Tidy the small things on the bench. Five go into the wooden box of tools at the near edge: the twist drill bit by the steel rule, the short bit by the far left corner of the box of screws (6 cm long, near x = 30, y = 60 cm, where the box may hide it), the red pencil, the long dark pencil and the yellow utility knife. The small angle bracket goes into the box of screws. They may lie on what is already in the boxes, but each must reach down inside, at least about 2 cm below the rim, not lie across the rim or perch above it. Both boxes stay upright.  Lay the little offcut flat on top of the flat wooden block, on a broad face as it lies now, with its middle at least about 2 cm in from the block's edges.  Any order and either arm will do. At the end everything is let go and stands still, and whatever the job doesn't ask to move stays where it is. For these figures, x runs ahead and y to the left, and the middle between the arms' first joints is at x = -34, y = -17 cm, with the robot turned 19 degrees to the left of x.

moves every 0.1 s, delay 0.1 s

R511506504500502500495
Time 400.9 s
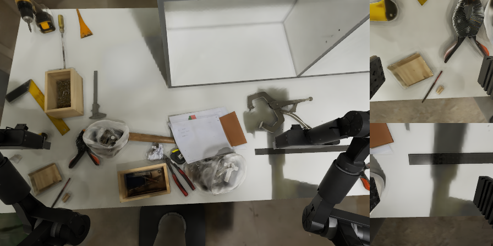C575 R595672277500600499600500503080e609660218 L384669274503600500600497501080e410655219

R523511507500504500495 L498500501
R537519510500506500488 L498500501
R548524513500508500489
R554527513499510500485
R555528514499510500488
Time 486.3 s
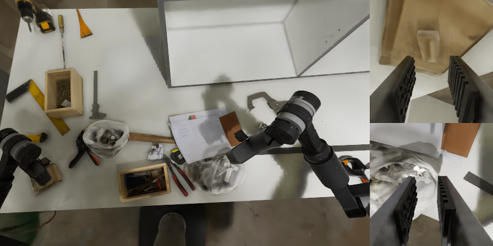C575 R554668272500600500585500553017e620635235 L370702248481592464579492439030e356665199

L479487533507521485512
L475496540508521485510
L472498542508522486513e473480505
L471497542508522487510e477480507
L476500538508519489505
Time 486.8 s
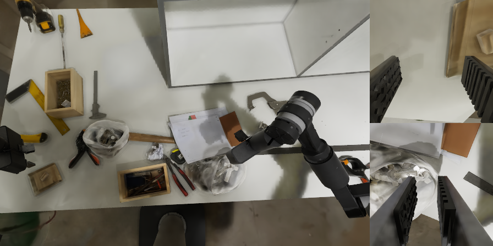C575 R554668272500600500585500553017e620635235 L360699268499599483539485409053e341655201

L478502532508516492500
L480505529508515493500
L481506528508515493500
L485505522506512494500
L488503516505508496500
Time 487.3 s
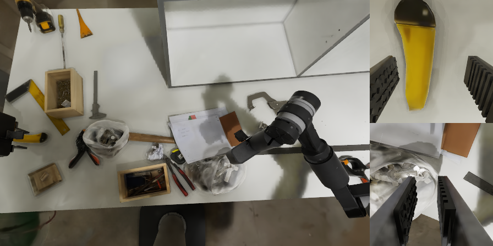C575 R554668272500600500585500553017e620635235 L349702285513599498504497400056e333648203

L493501508503504498500
L497500502
hold
hold
hold
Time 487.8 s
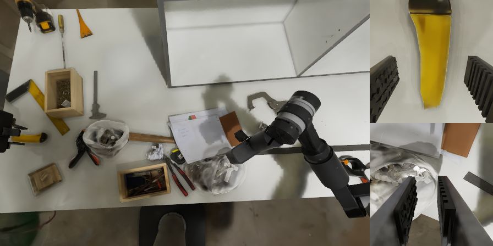C575 R554668272500600500585500553017e620635235 L347702288515599500500500400056e332647203

L498508500
L496516500
L497517499
L499516499
L500514499
L500512499
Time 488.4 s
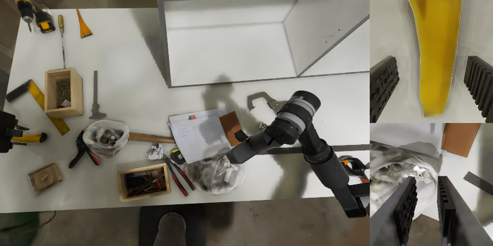C575 R554668272500600500585500553017e620635235 L345709288514599501501500400056e332647202

L500507499499500500462
L501502499499500500462
L501500500500500500479
L500500500500500500484
L500500500500500500484
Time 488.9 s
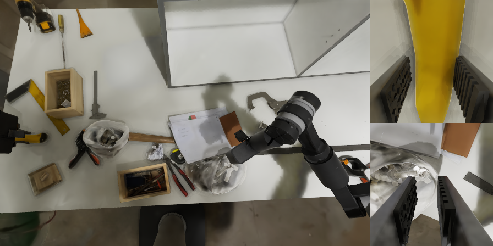C575 R554668272500600500585500553017e620635235 L345711288514599500501500400035e333648202

L501500500500500500484
L501494500
L500487500
L499483501
L499481501
L499488501
L499496501
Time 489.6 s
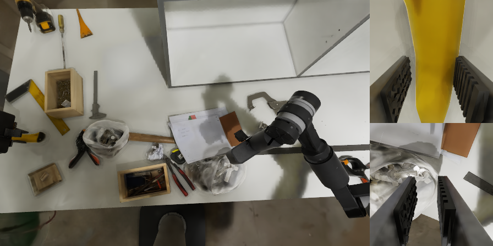C575 R554668272500600500585499553017e620635235 L346705287515599499500499400035e332647203

hold
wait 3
L510494498500499501490
L519489494500497501490
L533481490499496502490
L543476487498495503490
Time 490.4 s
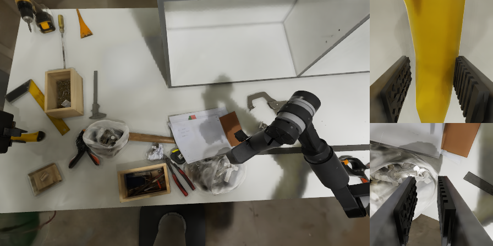C575 R554668272500600500585499553017e620635235 L351700286513599500505499400035e334648203

L551472486499495503490
L555469485499494504490
L556469485498494504490e539513518
L558470486499494503490e546513520
L564480485499494503490
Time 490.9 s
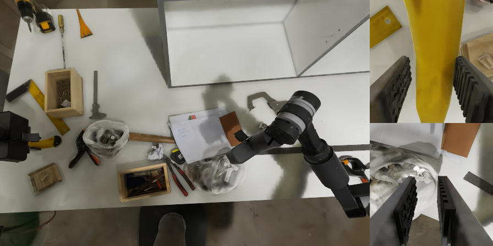C575 R554668272500600500585499553017e620635235 L380683276504600496521495402035e350654210

L565489483499494503490
L564494478499494503490
L563497474499495504490
L562498470499495504490e561517497
L561497467499494503490e564516492
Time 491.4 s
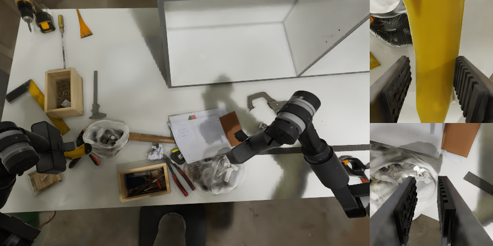C575 R554668272500600500585499553017e620635235 L411679265494600494535496407035e376660215

L562497466499494502490
L561497466499495503490
L560497465499495504490
L559496466499494504490
L552497470499495503490
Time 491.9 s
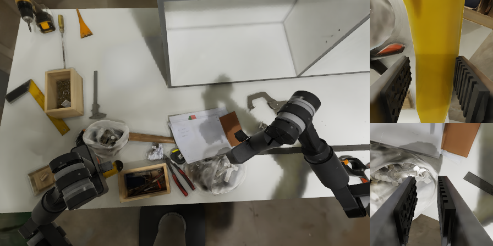C575 R554668272500600500585500553017e620635235 L439678249488599492547498412035e403664211

L546497473499496502490e533496494
L531498481499497502490e518495500
L519498490
L509499495
L503500498
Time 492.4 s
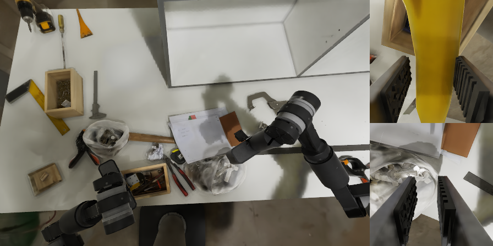C575 R554668272500600500585500553017e620635235 L457676240486598490552499415035e418663208

hold
hold
L511503501
L521506503
L525507503
L526508504e505491511
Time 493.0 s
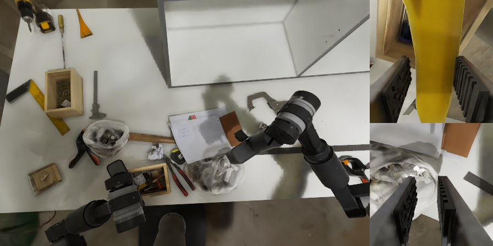C575 R554668272500600500585500553017e620635235 L463679240485598489553498415035e420662209

L519511503e498493512
L509513505
L504515504
L503516503
L502517502
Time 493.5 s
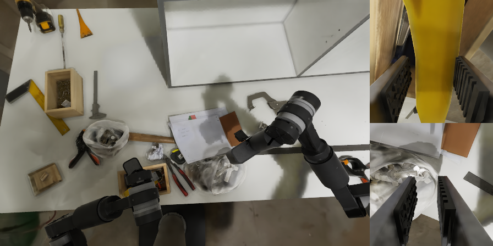C575 R554668272500600500585500553017e620635235 L470685242486598489553498415035e420660211

L501516502500499499490
L501516501502500498490e486505500
L500517500502500497490e483507499
L497518500503500497490
L498518499503500496490
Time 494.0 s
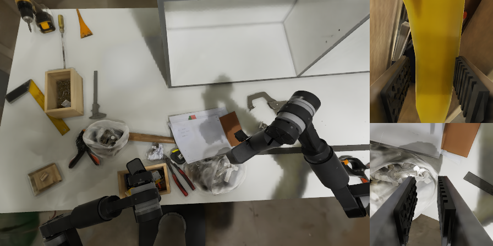C575 R554668272500600500585500553017e620635235 L472693243490599492553499415035e415662210

L498516498502500496490
L498514498502500497490
L499508499501501499514
L499503499500501500510e502503494
Le503502495
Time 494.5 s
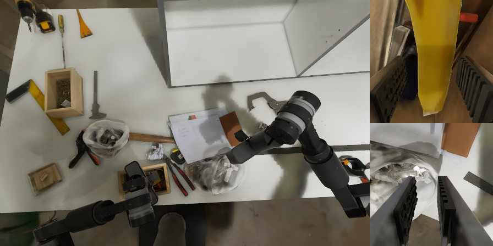C575 R554668272500600500585500553017e620635235 L471700243495600496553500415044e409666207

hold
hold
hold
hold
hold
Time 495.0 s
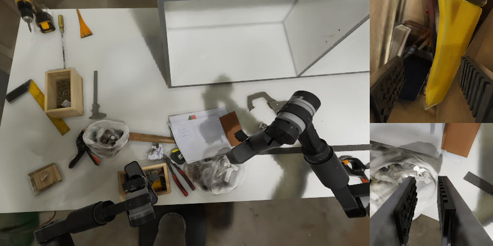C575 R554668272500600500585500553017e620635235 L471700243495600496553500415045e410667206

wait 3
L500488500
L500477500501500499500
L497471505
L492469509501500498500
L484478518
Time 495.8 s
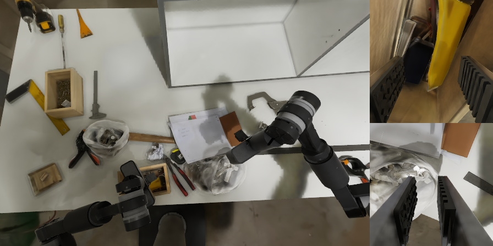C575 R554668272500600500585500553017e620635235 L469689244496600497553500415045e410665209

L477489524501499498500
L469489530502499498500
L463485534
L466479532501499499500
L471476528502499498500
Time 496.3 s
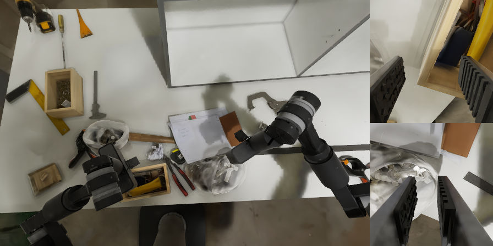C575 R554668272500600500585500553017e620635235 L454681258500600498553499415045e402661216

L480481520
L486487514
L493494507
L498498502e494497504
Le496498503
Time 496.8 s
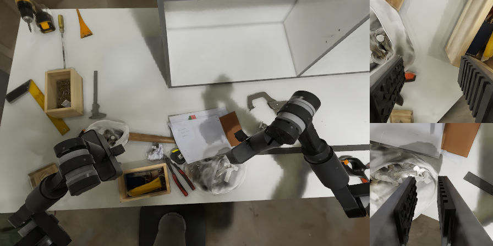C575 R554668272500600500585500553017e620635235 L447675264501600500553499415045e398658220

hold
hold
hold
hold
hold
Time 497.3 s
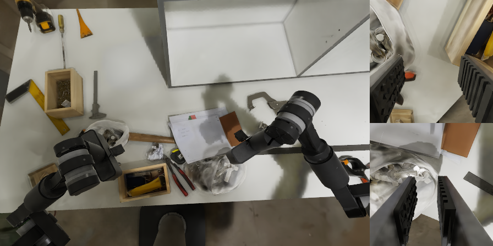C575 R554668272500600500585500553017e620635235 L447675264501600500553499415045e397657221

hold
hold
hold
hold
hold
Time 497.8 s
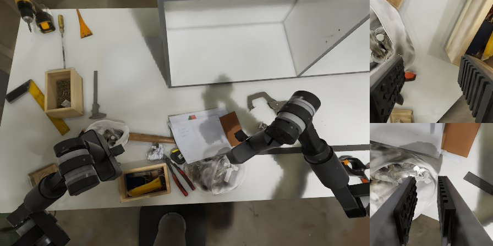C575 R554668272500600500585500553017e620635235 L447675264501600500553499415045e397657221

hold
hold
hold
hold
hold
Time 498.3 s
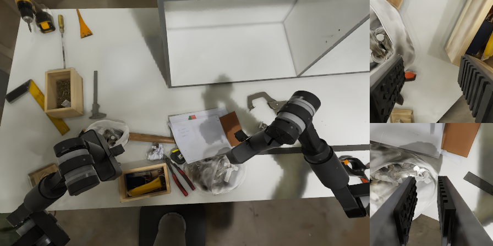C575 R554668272500600500585500553017e620635235 L447675264501600500553499415045e397657221

done
